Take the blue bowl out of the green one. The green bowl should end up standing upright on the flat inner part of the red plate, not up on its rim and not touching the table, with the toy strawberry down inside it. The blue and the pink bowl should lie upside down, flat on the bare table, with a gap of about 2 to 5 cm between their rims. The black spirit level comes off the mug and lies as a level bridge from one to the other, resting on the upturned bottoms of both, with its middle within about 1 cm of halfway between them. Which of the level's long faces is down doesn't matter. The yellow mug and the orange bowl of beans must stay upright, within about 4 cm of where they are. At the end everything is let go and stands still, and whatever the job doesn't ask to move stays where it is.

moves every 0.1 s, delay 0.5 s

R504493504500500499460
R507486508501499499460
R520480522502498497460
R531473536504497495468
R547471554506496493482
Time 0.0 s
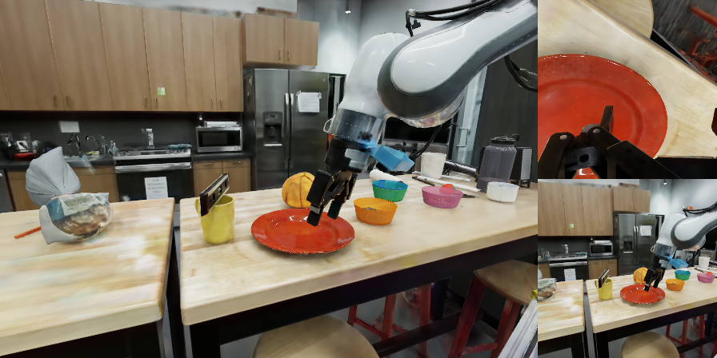C514 R526556367471596500440482422088e644458311

R557471564508495493493
R564474569508494492500
R566478570508493491500
R566482569508493490500
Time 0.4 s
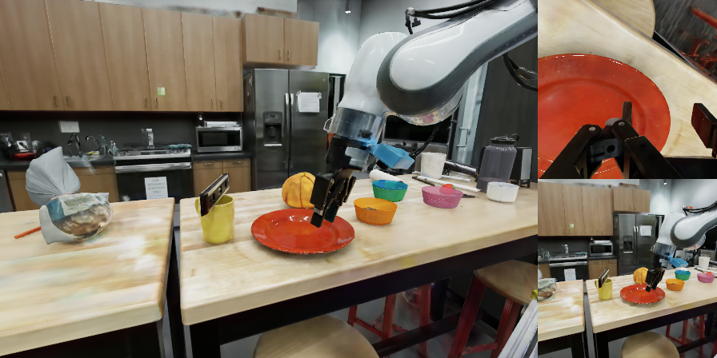C514 R529554370473596500440483422047e644458311

R565485569508493490500
R564488570507493489500
R563491571507493489500
R562495573506493488500
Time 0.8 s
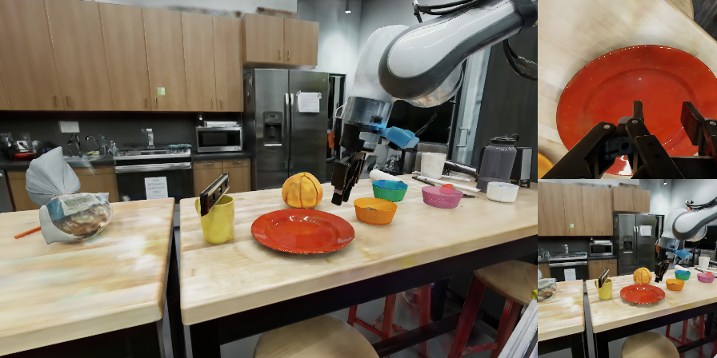C514 R545549391481598505442493419040e645458309

R561499575505493487500
R560503577505493487500
R559505580505493487500
R557509580505494488500
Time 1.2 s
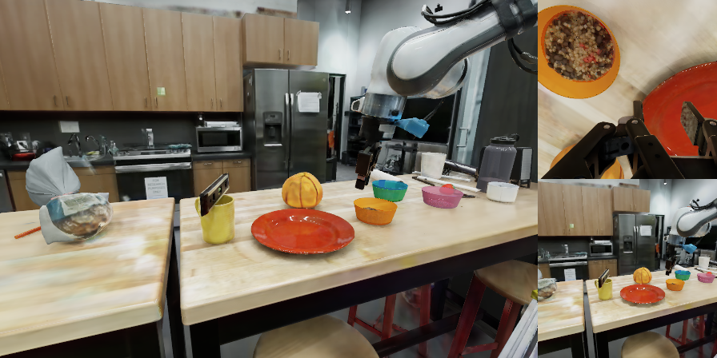C514 R565545411488598513447505415040e644458310

R556511579505494488500
R549514570504494489500
R542516562503495490500
R529516546502496492500
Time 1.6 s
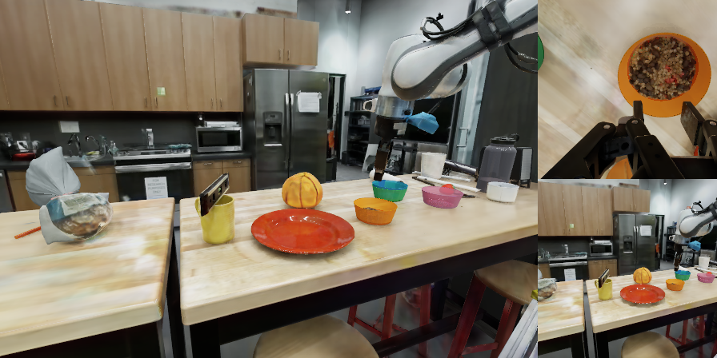C514 R581546428497598517452514413040e640456314

R519514534502497494500
R511508522502497495500
R507502515501497496500
R505497511501498497500
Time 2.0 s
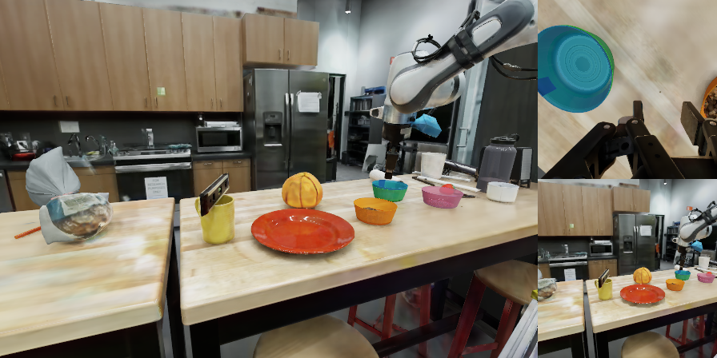C514 R598551449505597522458522412040e634454326

R505494509501498498500
R505494508501498498500
R505495508501498498500
R505497507
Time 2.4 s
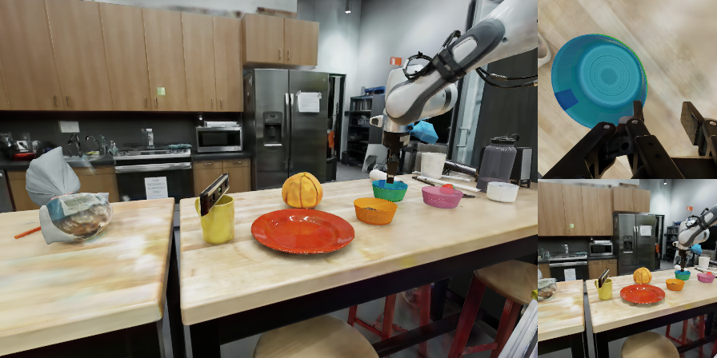C514 R602556456509597523460524411040e630454333

R504499505
R502500503
hold
hold
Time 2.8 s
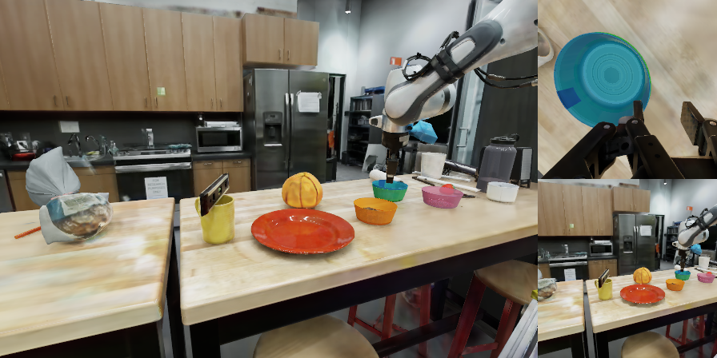C514 R602554457509597523461525411040e630454334

hold
hold
hold
hold
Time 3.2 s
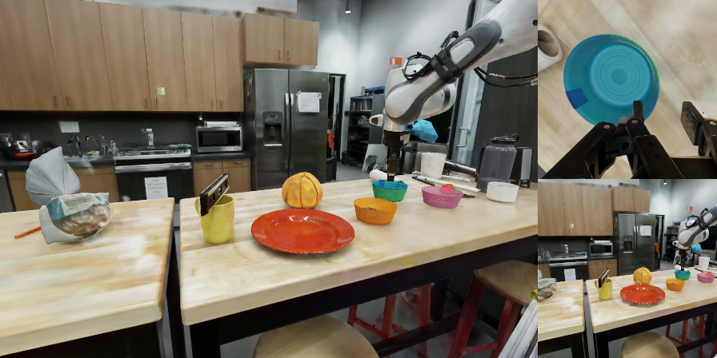C514 R603554458510597524462526411040e629454334

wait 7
R502509499
R505519500
R506533502
R507545505
R506546507
R505542508
R504528506
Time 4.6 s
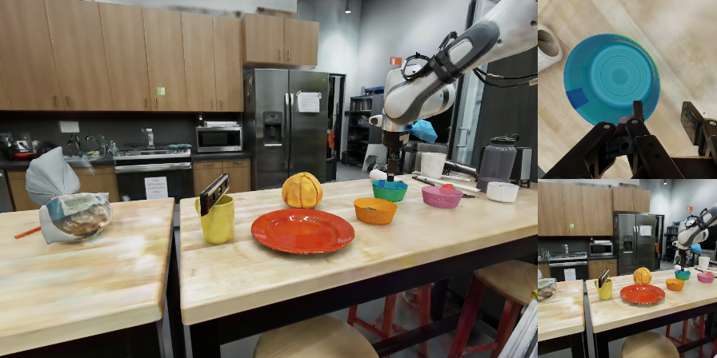C514 R604555458510597523462525411040e629454335

R502515504
R501507502
R501502501
R501501501502500501460
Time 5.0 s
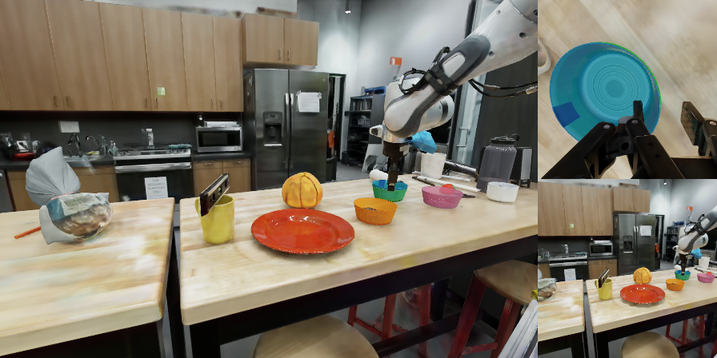C514 R605566459511597523462525411040e627454339

R501502501502500501460
R501502500502500501460
R500503499501500501475
R499502497500500500490
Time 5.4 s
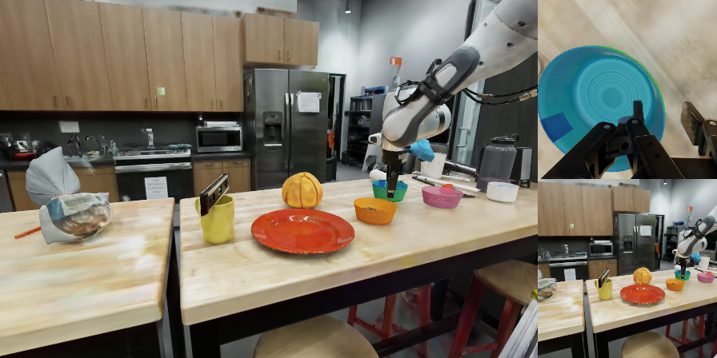C514 R606569460511597522462525411040e625455343

R499502497
R499502496
R499502497
R499502497
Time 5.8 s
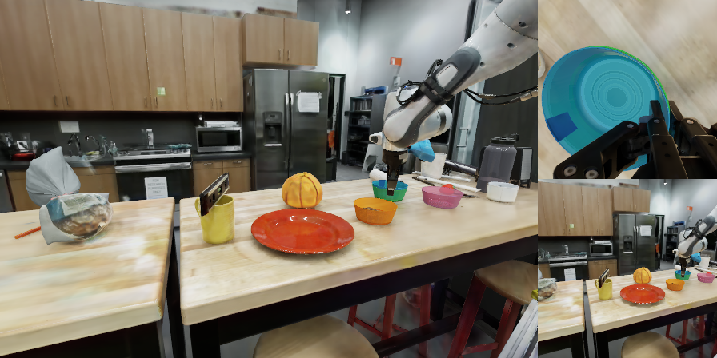C514 R606569461510596524462526411004e625455343

R499502497
R499502497
R499502497
R497494495
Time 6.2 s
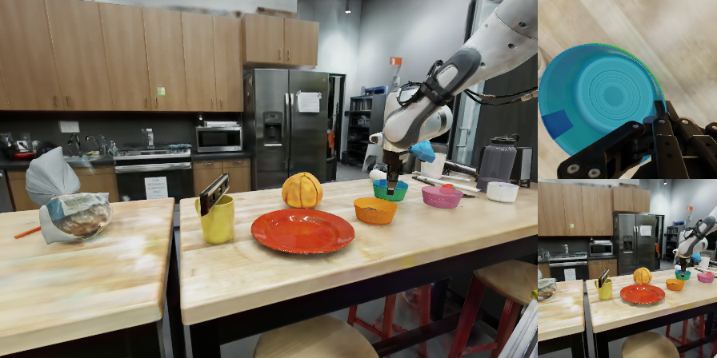C514 R606569461511596524462527411003e625455343

R496486494
R487473487
R479459481
R465445471
R455435463
R447433456
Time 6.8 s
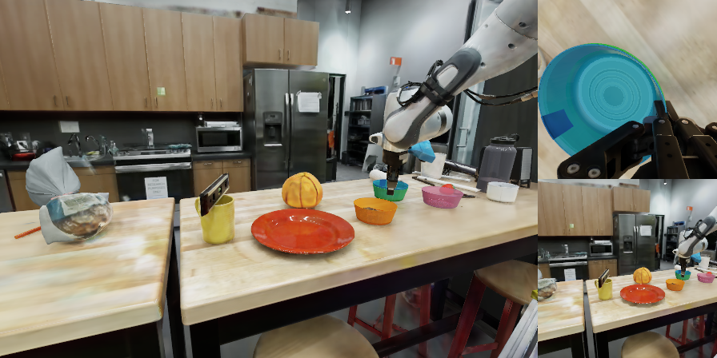C514 R606569461511596524462526411003e625455342

R444436452503501501497
R443443449503501500497
R442450448
R440457447
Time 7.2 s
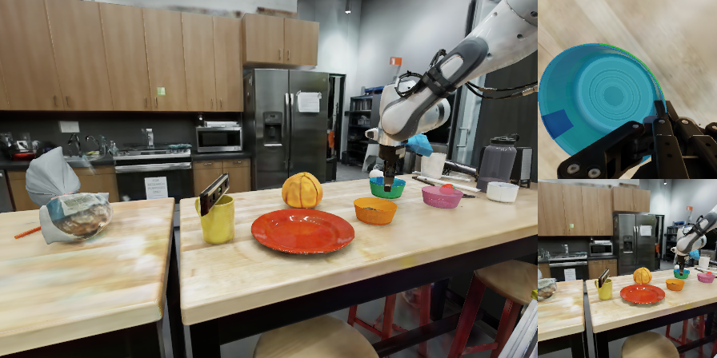C514 R597561454510597522463524410003e628454336

R438461446
R435465446500503502497
R432467445499503503497
R430472444499503503497
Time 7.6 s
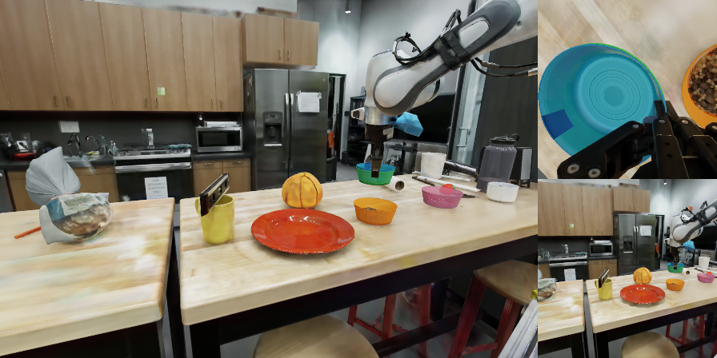C514 R579546439511597523464526410003e632454325

R428477443499503503497
R427485443498503503497
R426493443497502503497
R426507446496502502497
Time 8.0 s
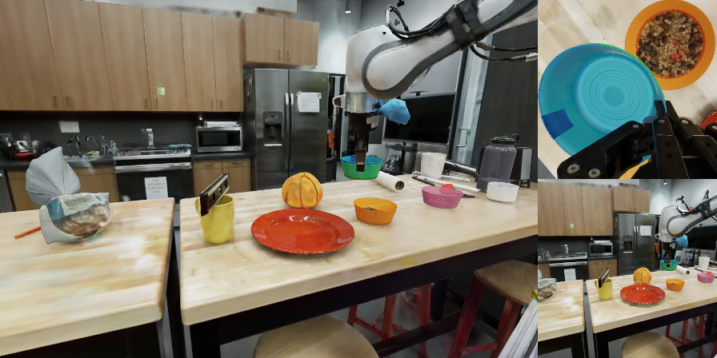C514 R561539423512596525465528411003e634455319

R425520449496503501497
R432538456495503501497
R437551462495503501497
R450556475495502502497
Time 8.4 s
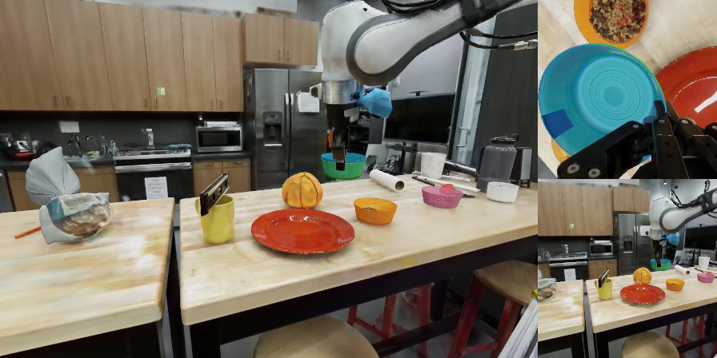C514 R543535405511596528464530411003e631454318

R462556485496502502497
R475543494498502502497
R484531499
R488516501
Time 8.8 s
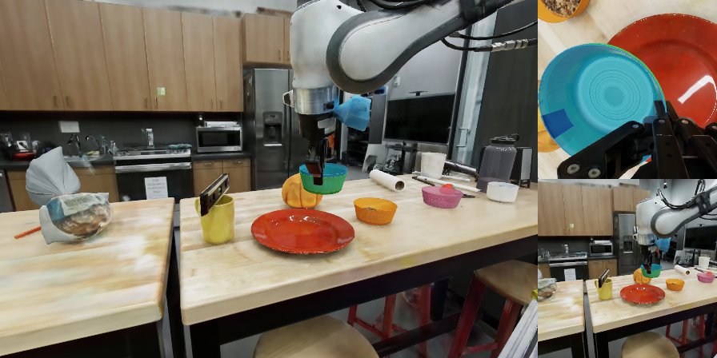C514 R526544390511596527465530411003e624454322

R490508501
R490501501
R490498501
R490497501
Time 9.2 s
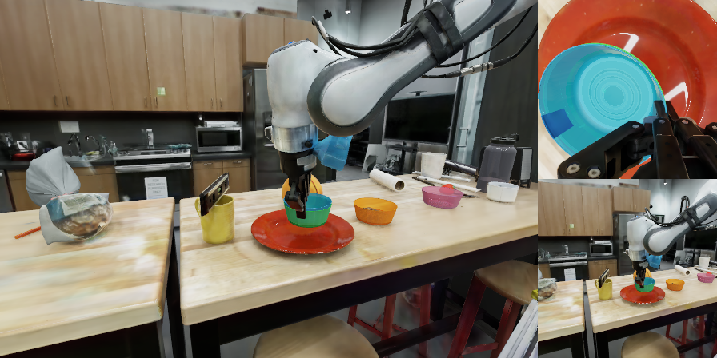C514 R519560386511597523464526410003e616454328

R490497502
R490497502
R491497502
R493497502
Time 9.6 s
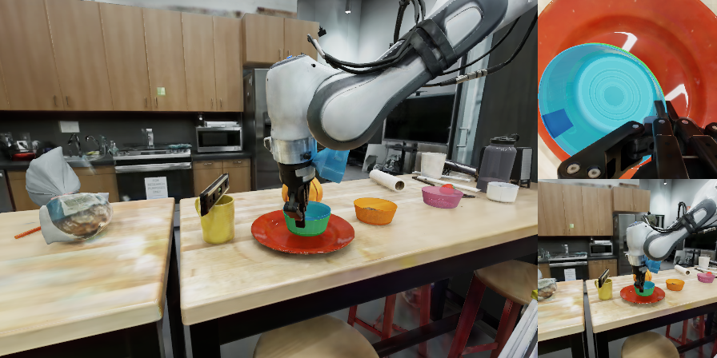C514 R519564386511597523464526410003e615454330

R495498503
R496499504
R498500503
hold
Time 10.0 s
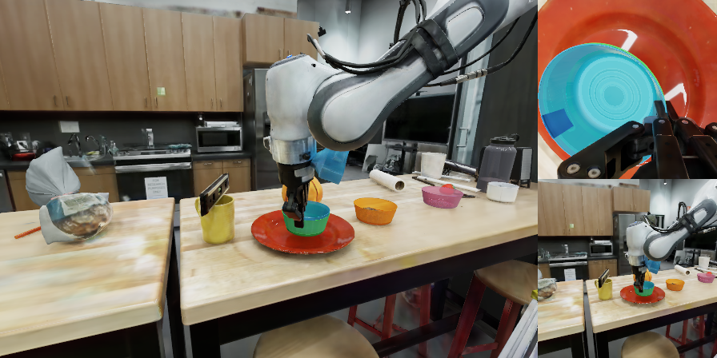C514 R518564385510596524463526411003e614454330

hold
hold
R502499499
R502498499
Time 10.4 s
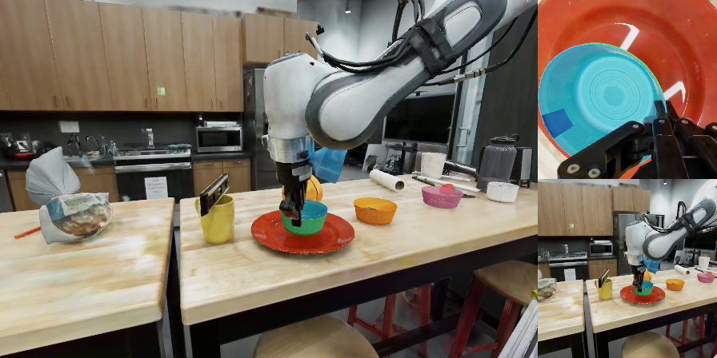C514 R516563386509597524462526411003e614454330

R502498500
R502498500
R502498500
R502499500
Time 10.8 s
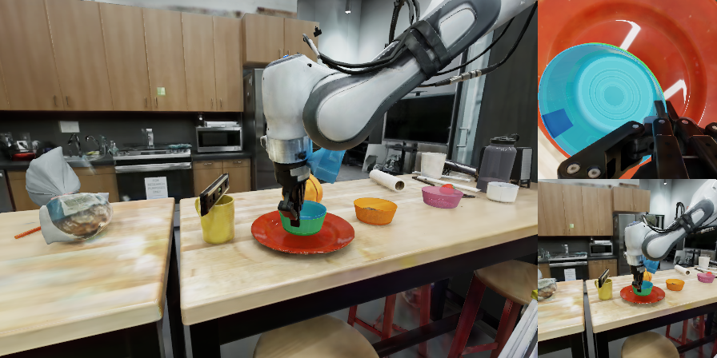C514 R516563386510597524462526411003e613454331

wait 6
R499503500
R498508501
R497512501
R497516501
R497516500
R496514500
R496512500499501501523
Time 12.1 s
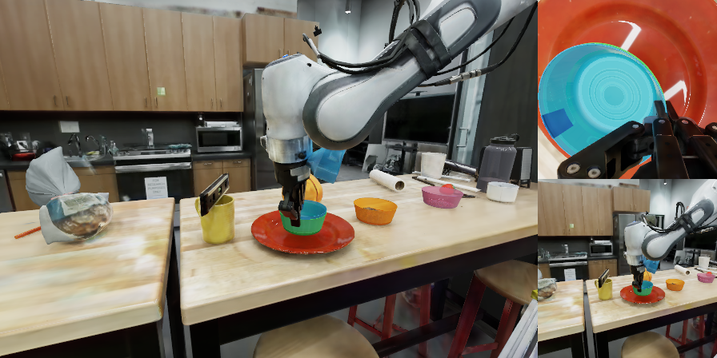C514 R516563387510596524462526411003e613454331

R496510500499501502523
R496508500500501502523
R496508500500501502512
R497508500
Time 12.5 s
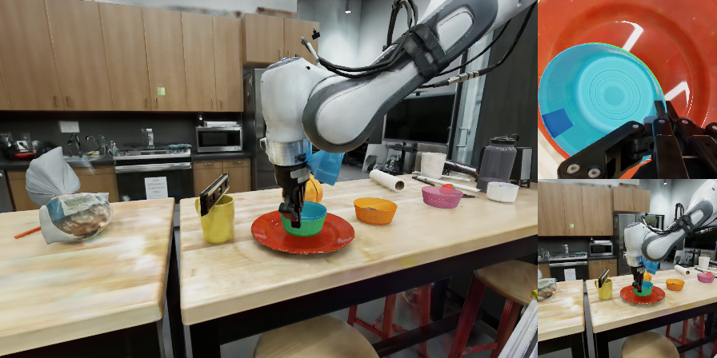C514 R516565387511596524463527411003e612454331

R499507500
R500505500
R500502500
hold
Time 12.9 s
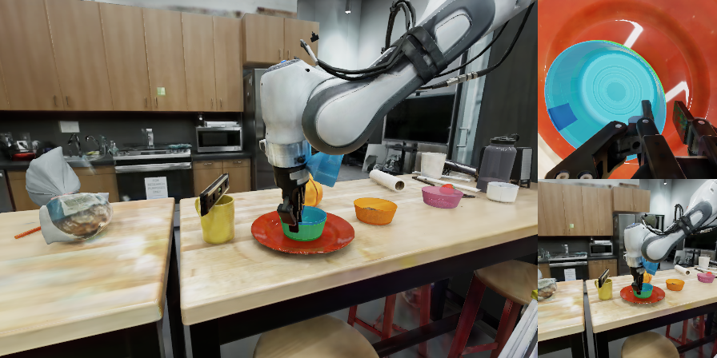C514 R516565387510596525463527411026e612455332

hold
hold
R500490498
R499482496
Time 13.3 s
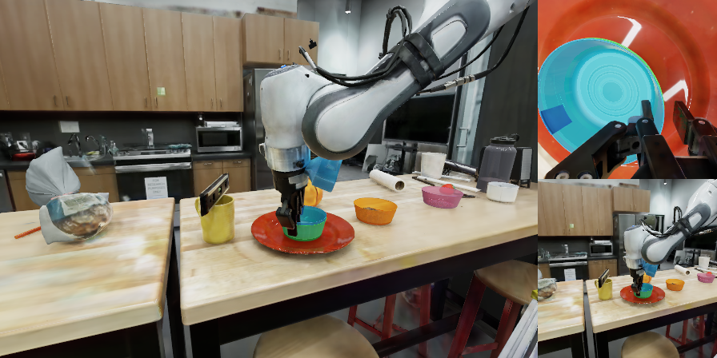C514 R515568387510597524462526411026e611455332

R500470493503505501500
R502459491506510502500
R510457490513520506508
R516460492519527509508
R522467494523532512508
R528474495525534514500
R532479497525534517500
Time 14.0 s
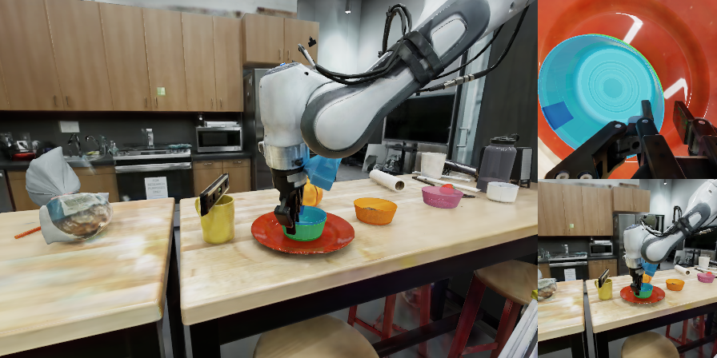C514 R514565387509596525460527412026e612455332

R533480500525533519500
R533481502526532521500
R531481503526531523500
R530482504526529526500
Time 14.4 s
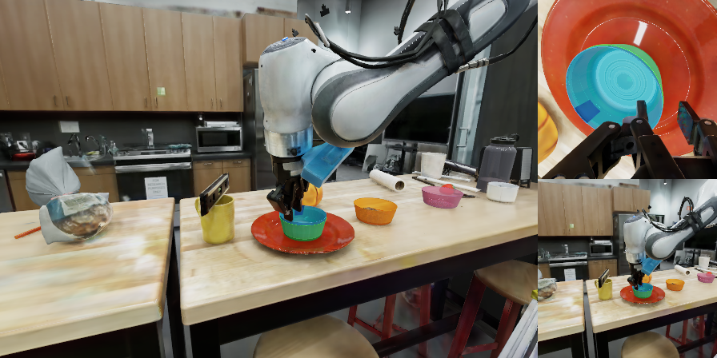C514 R515556385508592539435535432034e616454326

R530483504526528527500
R530484506526526529500
R530484506527525530500
R528486507525522529500
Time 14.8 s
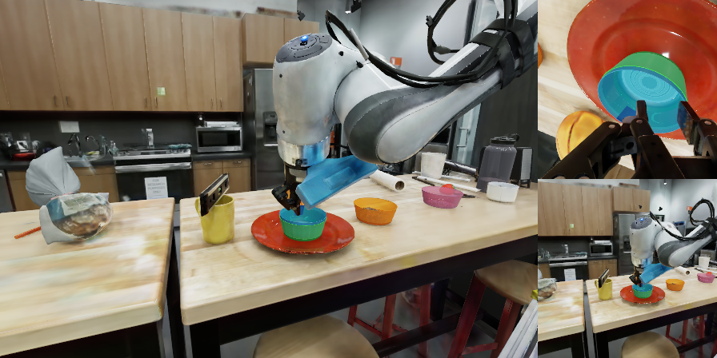C514 R522552385509580560409531473034e622455316

R527487508523519527500
R522490509519513521500
R518492510515509516500
R513492508510505510500
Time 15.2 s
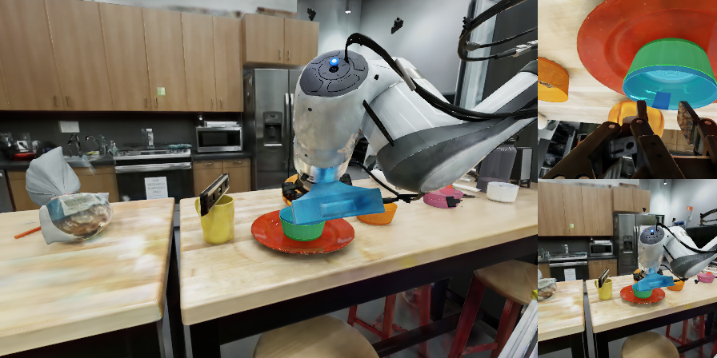C514 R527550385508565575400505506034e626457305

R509491506506503506500
R506489505504501503500
R505488504504501502500
R505488504504500501500
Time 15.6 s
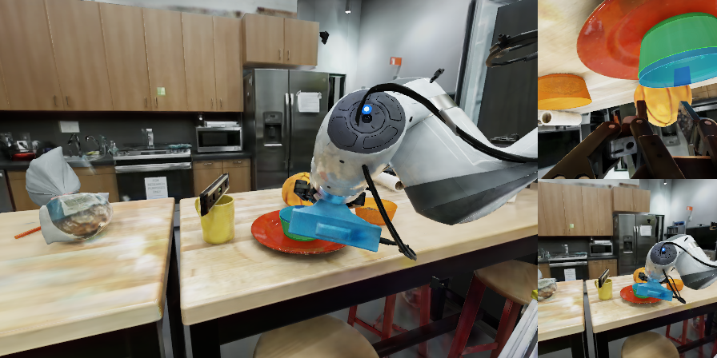C514 R532551386507553585404480521034e627460297

R505488504504500501500
R504489503503500501500
R504492502
R503496500
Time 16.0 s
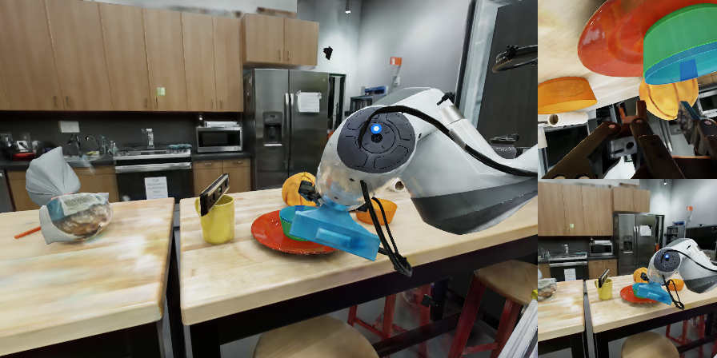C514 R534551387507551586406476522034e627461294

hold
R500502499
R499503499
R498503499
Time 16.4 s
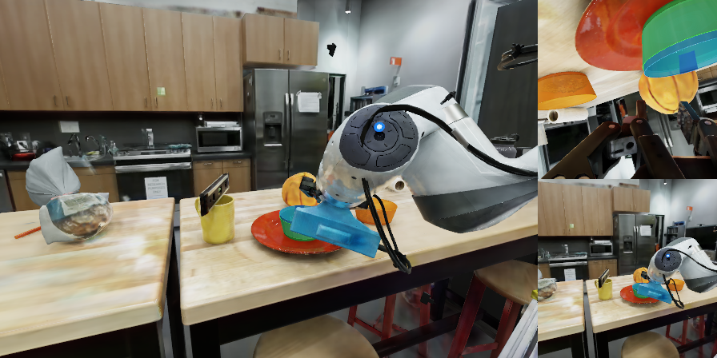C514 R534549388507548587406474522034e628462292

R499502499
R499502499
R499502499
R499502499
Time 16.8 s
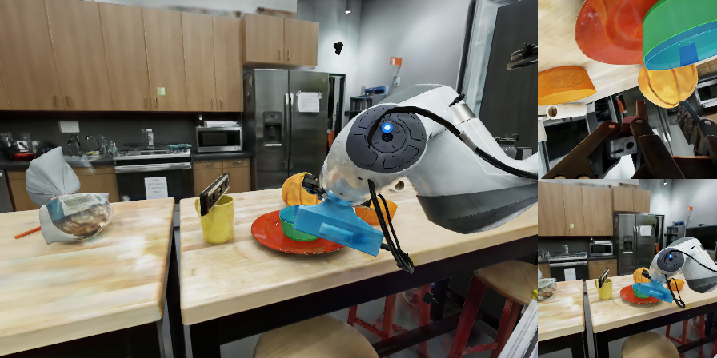C514 R535548388507547588406473521034e629463290

R499502499
R499502499
R499502499
R499502499
R498502499
R498501499
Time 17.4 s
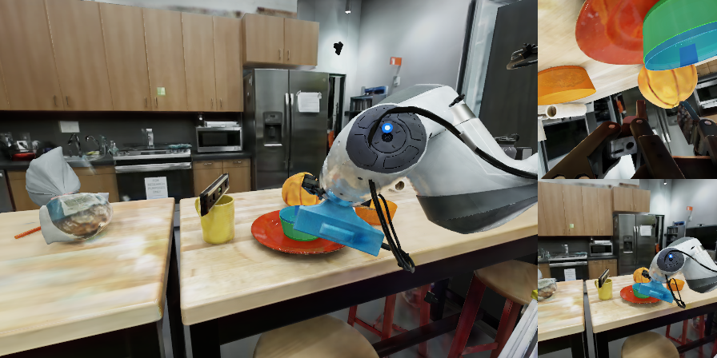C514 R535548388507547588406474521034e629463290

R498501500
R498501500
R498501500
R499502500
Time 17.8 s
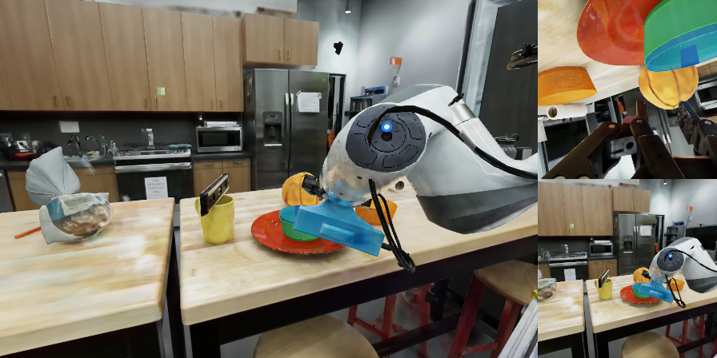C514 R535548388507548588406474522034e629463290

R499502500
hold
hold
hold
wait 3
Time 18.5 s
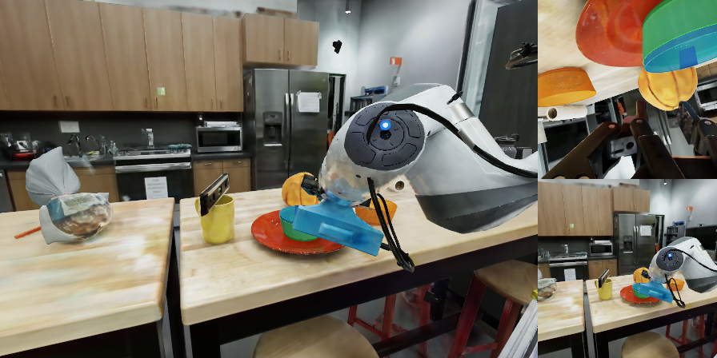C514 R535548388507548587406474522034e629463291

R502502506
R503504512
R503511520
R503517526
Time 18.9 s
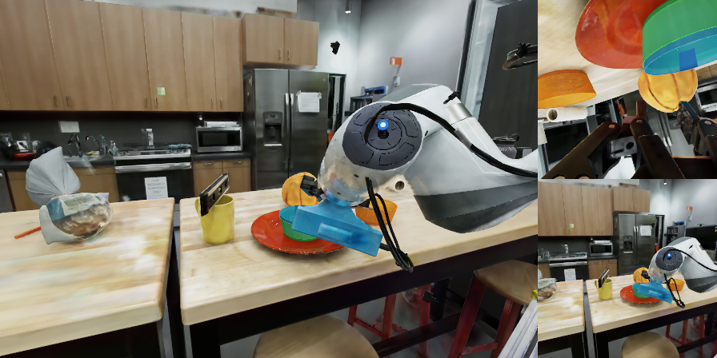C514 R534549388507549587406474522034e628462291

R501525526
R501531523
R500531514
R499528506502498501500
R498518501502498502500
R497510499503497502500
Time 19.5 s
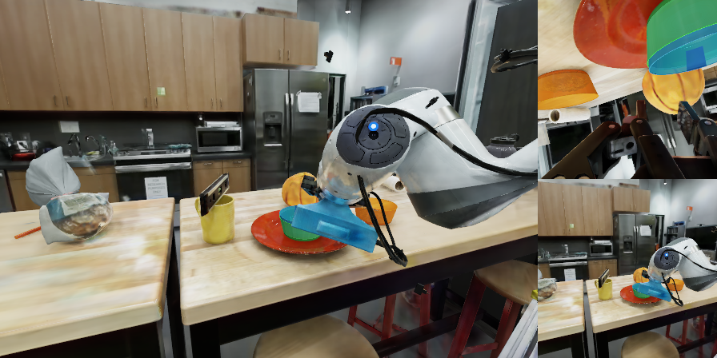C514 R536551394509550586406476524034e624462293

R496504499503497502500
R497502500504497502500
R497502500504497502500
R497502500504497502500
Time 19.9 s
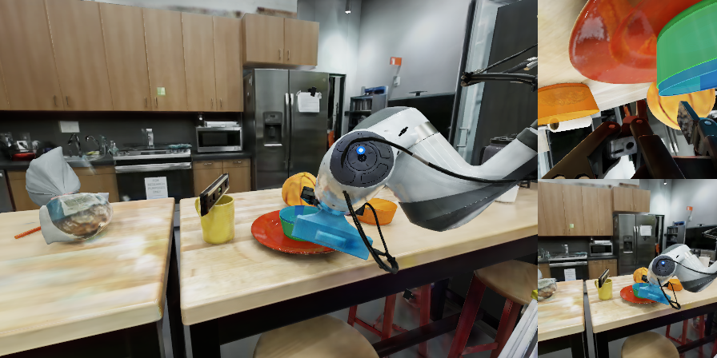C514 R537559398510551586406477525034e618460297

R499502500503498502500
R501503500
R502502500
R502500500
